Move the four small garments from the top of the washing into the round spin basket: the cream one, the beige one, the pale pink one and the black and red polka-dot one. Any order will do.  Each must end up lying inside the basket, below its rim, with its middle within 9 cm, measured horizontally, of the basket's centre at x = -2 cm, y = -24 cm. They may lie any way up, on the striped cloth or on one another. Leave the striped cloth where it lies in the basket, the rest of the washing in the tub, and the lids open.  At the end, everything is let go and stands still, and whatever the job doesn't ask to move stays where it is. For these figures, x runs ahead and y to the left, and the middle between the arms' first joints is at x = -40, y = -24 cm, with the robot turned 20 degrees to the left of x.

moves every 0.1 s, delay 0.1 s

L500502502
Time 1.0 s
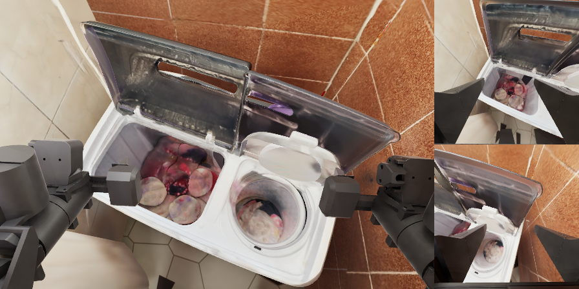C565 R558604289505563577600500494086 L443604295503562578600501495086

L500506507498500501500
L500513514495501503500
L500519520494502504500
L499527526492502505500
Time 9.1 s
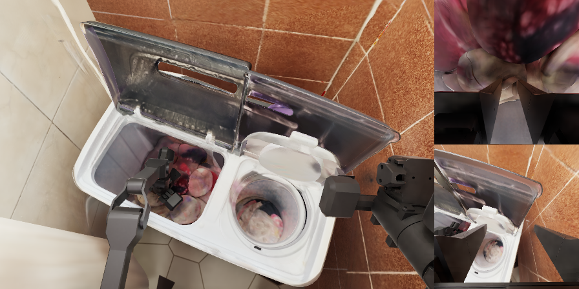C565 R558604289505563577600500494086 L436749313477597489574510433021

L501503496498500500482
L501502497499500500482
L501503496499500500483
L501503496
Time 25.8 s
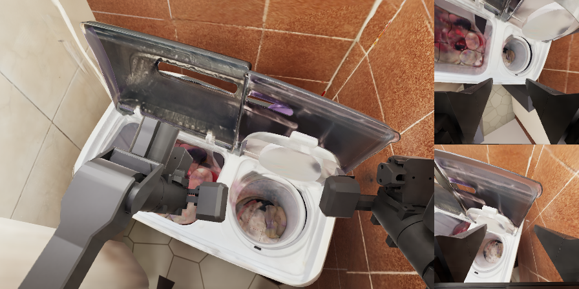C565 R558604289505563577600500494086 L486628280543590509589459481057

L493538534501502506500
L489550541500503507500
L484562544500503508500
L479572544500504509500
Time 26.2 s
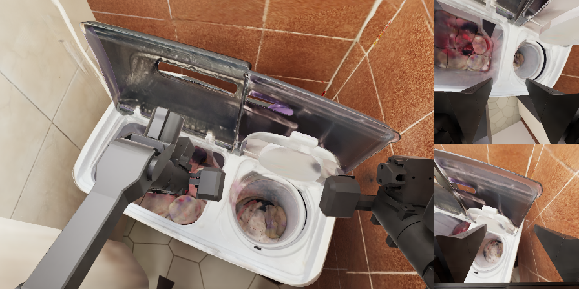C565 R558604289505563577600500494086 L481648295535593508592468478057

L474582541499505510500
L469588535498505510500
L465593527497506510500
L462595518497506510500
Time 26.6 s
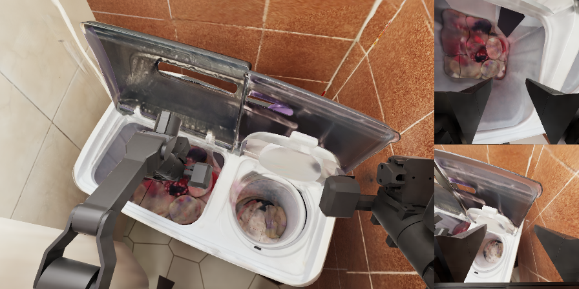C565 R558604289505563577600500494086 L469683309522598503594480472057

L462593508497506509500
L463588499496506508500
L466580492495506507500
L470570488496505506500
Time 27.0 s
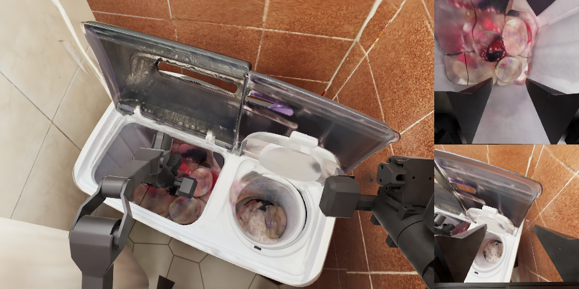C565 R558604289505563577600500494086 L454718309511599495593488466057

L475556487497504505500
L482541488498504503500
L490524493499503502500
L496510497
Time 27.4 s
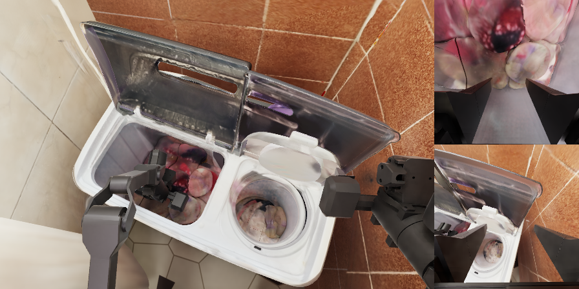C565 R558604289505563577600500494086 L447736304506599492592491461057

hold
hold
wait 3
L502505503501500501500
L504510505502499502500
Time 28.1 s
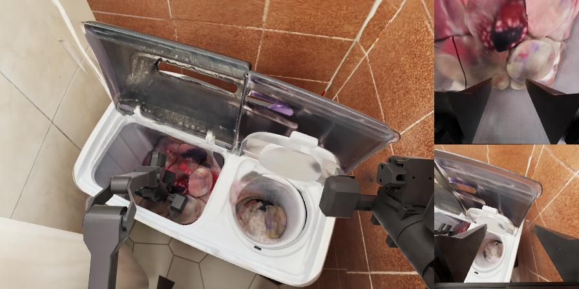C565 R558604289505563577600500494086 L447737304505600492592492461057

L505512505503499502500
L503509504502500502500
L502508503502500502500
L503509504
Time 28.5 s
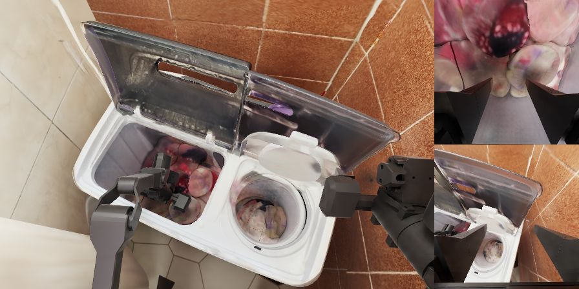C565 R558604289505563577600500494086 L448741306502600495592496461057

L503509503501500502500
L502508503502500502500
L502507502
L502506502501500501500
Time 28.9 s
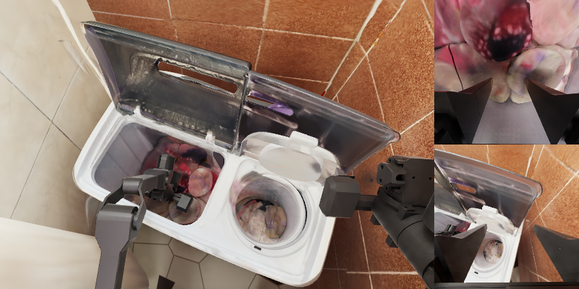C565 R558604289505563577600500494086 L449744307500600498592499461057

L501506501
L501505500
L500505500
L500505500
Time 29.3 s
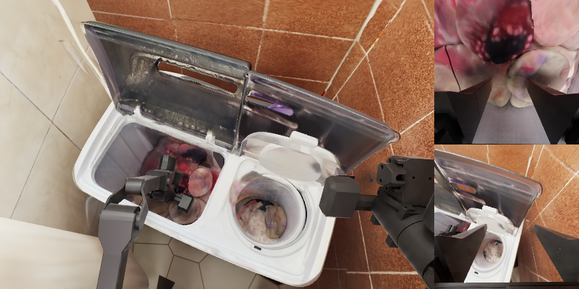C565 R558604289505563577600500494086 L449746307500600498592500461057

L500505500
L500505499
L500505499
L500505500
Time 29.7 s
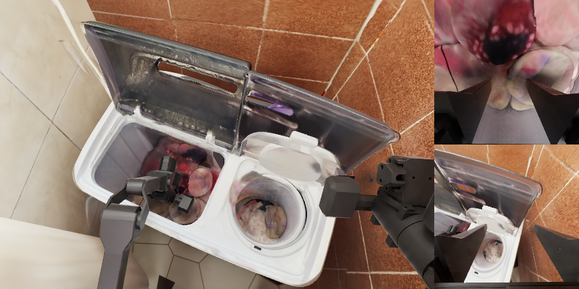C565 R558604289505563577600500494086 L449748307500600498592500461057

L500506500
L500506499
L500506498
L500506498
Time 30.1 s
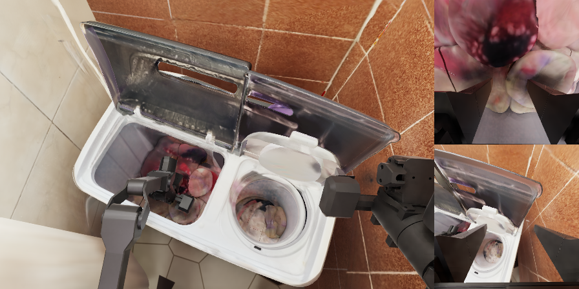C565 R558604289505563577600500494086 L450749308500600498592500461057

L500505499
L500503499500500500460
L500502498500500500460
L499502497499500501460
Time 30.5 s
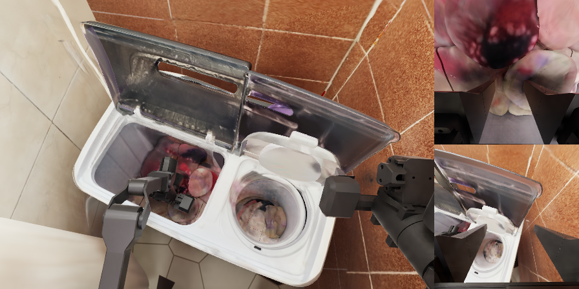C565 R558604289505563577600500494086 L450750308500600499592500461023

L499502498499499501477
L499502498500499500491
L499501498500500500491
L499501499500500500490
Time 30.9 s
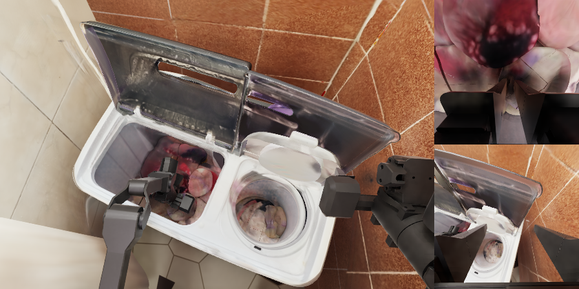C565 R558604289505563577600500494086 L450750308500600499592500461010

hold
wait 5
L500495499
L500488500
L500480500
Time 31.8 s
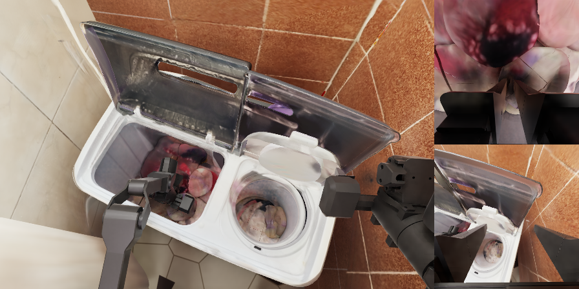C565 R558604289505563577600500494086 L450749307499600498592500462010

L502474501
L505467501501499499491
L506464501501499498491
L507460501502499497491
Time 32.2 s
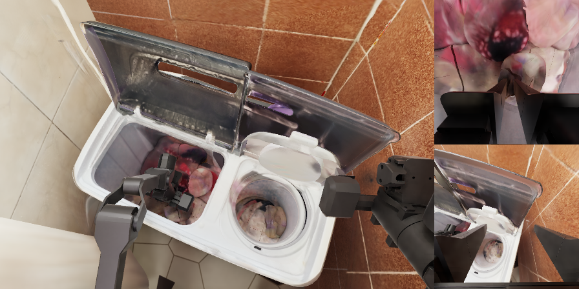C565 R558604289505563577600500494086 L450737307500600498593500462009

L507457502502498497491
L509452501502498497491
L510448502502498497491
L511445501502497497491
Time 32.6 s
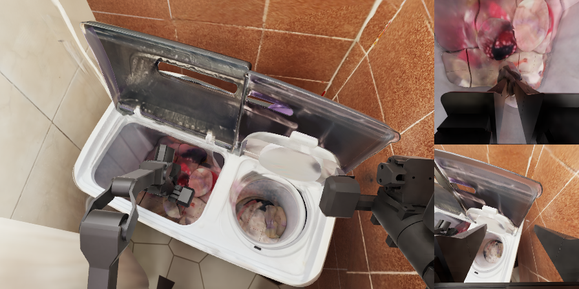C565 R558604289505563577600500494086 L453722308503600501593497464009

L511443500502497496491
L513442497503497495491
L514443495504496494491
L515443493504495494491
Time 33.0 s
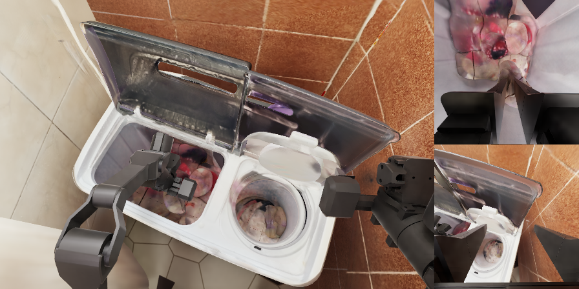C565 R558604289505563577600500494086 L458697307509599505595493469009

L516443491504495493491
L517443490504495492491
L516444489504495492491
L516443490504495493491
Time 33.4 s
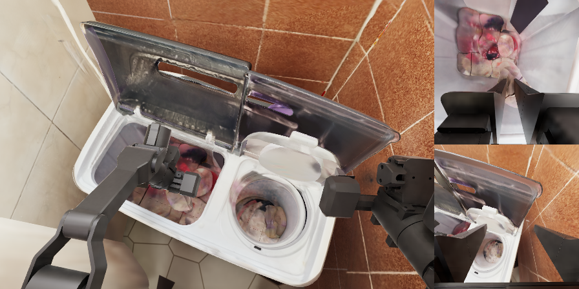C565 R558604289505563577600500494086 L465674303518598511596485475009

L517443490505494493491
L518443489505494492491
L519445488505495492491
L524450485505494492491
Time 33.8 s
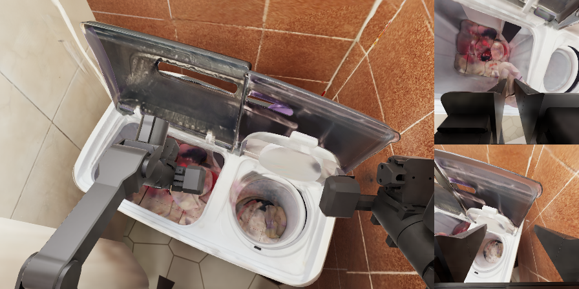C565 R558604289505563577600500494086 L471653299526595518596477481009

L529453482505494491491
L535459478505494490491
L538463475505494490491
L536469476505494492491
